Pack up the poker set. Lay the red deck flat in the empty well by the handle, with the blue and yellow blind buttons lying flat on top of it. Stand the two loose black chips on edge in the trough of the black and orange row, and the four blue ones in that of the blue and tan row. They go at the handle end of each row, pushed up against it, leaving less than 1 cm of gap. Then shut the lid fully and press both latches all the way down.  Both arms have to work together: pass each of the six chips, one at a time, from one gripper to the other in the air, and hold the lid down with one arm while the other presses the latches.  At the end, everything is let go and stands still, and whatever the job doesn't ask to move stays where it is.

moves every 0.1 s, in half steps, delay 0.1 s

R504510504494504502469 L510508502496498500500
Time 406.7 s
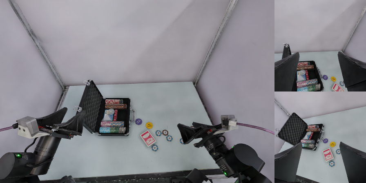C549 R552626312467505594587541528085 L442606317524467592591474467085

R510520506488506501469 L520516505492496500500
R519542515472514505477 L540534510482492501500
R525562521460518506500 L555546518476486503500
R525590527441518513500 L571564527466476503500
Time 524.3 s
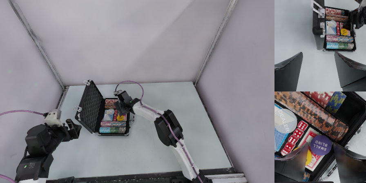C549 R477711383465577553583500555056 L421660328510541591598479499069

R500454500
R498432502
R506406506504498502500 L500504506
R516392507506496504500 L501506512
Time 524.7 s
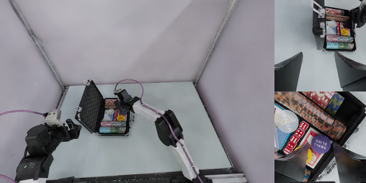C549 R477705384464577553583500555056 L421660328510541591598479499069

R551400516510484508460 L503514526
R585402530517474515460 L504520540
R626418550527460525460 L506528552
R647442565535450534482 L508534556
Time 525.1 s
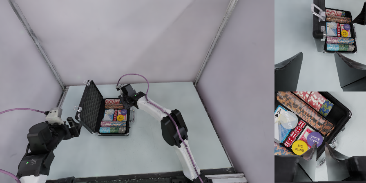C549 R488695387458574552579502561012 L421661332510541591598480499069

R639460570540442538488 L508532556
R619468567544436538500 L508526554
R572466547543440532500 L506518544
R535460528539446528500 L505516534
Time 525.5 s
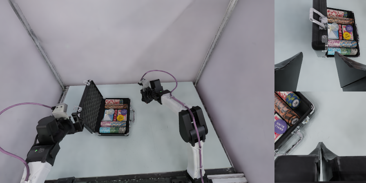C549 R517695399439560552568505573000 L422667341510544589598479499069

R492464506529456519500 L503508520
R474478491517466513500 L504504510
R477492487510478508500 L504508504
R482500489504486506500 L506510502
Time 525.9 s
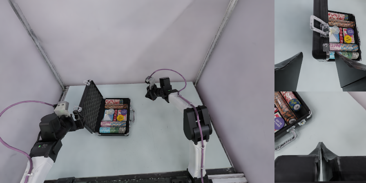C549 R517690401428550549557501582000 L421666343509542590598480499069

R488502491504490504500 L506512500
R490504492502492502500 L506514500
R492506492500494502500 L504514498
R494506494 L502510498
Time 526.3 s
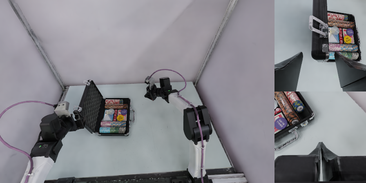C549 R516689400426548547554500584000 L422667343510542590598479499069

R496504496
R498504498
hold
hold
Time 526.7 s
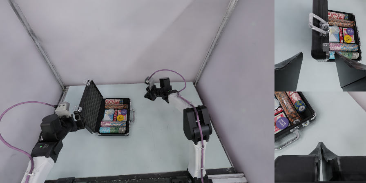C549 R516690400425547546553501585000 L422668343510542590598479499069

L500498500502500504476
L500496500504502508476
L512492499507502514482
L522488499509502518500
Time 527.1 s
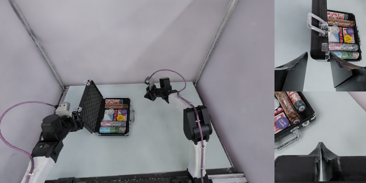C549 R516690400425547546553501585000 L423668343510542590598480499046

L538484498513504527500
L540480500515504533500
L550480500516504539500
L552484500518504541500
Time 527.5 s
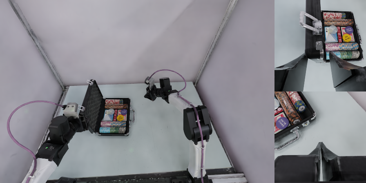C549 R516690400425547546553501585000 L431667343509538592600494493046

L552488502518504543500
L548492504518502545500
L546496508516502545500
L546498508518502547500
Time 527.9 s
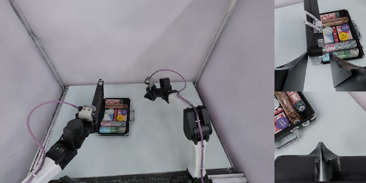C549 R515690400425547546553501585000 L444667342510533594598514484046

L546502508518502547500
L546504508518502547500
L544508508518504547500
L542510508516504547500
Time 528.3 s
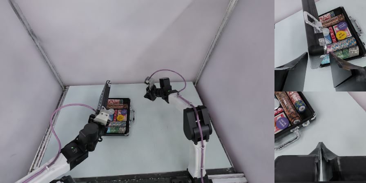C549 R515690400425547546553501585000 L454670342510530595592533479046

L542514506516506547500
L542514508516506547500
L542518508516508545500
L540520508514508545500
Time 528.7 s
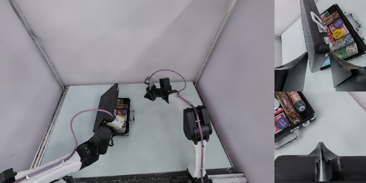C549 R515690400425547546553501585000 L465676342512528595578556473046

L538524508514508545500
L538524508512510545500
L536528508512510545500
L534530507510512544500
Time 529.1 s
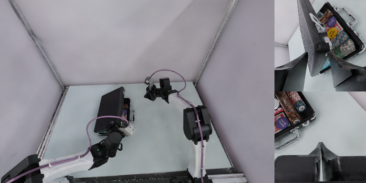C549 R515690400425548546553501585000 L472684341515529594561573468046

L532532507510512544500
L532536507510512544500
L528534509508512542500
L524532509508510540500
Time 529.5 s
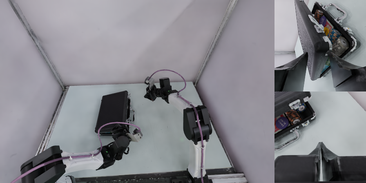C549 R515690400425548546553501585000 L478693341516532593542583464046

L518522511507508534500
L516514511507508528500
L513506513507506522500
L513498515507504518500
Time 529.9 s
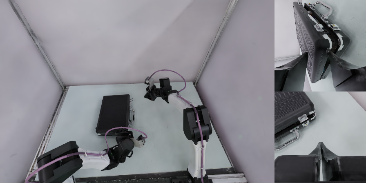C549 R515690400425548546553501585000 L480702340517537591521589460046

L511490515508502510500
L509482514508500506500
L509474514508498500500
L509474514508496498500
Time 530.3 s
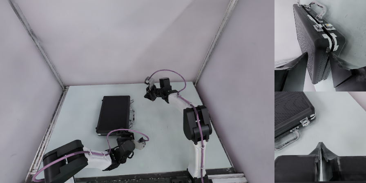C549 R515690400425548546553501585000 L480704340517538591515590460046

L509474514508496496500
L509472514508496496500
L509474514508496496500
L507474514508496496500
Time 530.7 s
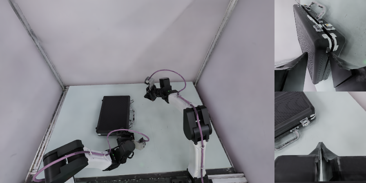C549 R515690400425548546553501585000 L481704340516538591514591460046

L507474512506496494500
L508476510506496494500
L506482506504498494500
L504490502502500494500
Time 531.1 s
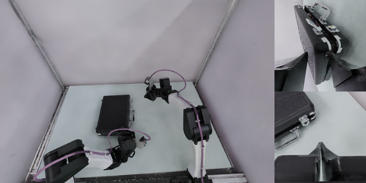C549 R515690400425548546553501585000 L482701342515535592515592463046

hold
hold
hold
hold
